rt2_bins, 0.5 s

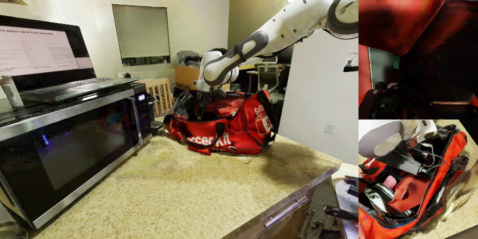R 723 -111 70, 16 4 -99, -28 96 0, 88. Camera 346 617 406, 54 -76 -37, -83 -56 -5

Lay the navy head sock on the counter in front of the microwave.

0 128 128 128 128 128 130 115
